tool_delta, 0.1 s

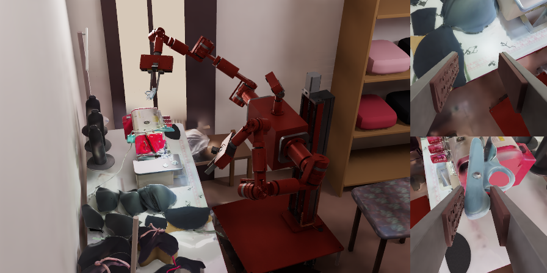R -258 1221 2278, -8 69 -72, -99 0 11, 24. L 19 1320 1737, -55 82 14, 24 -1 97, 39. Base. Head -11 31. Camera 1521, 0 55 83, 100 0 0

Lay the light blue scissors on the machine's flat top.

R519514535497500503489 L500500500 B500500500 E501499
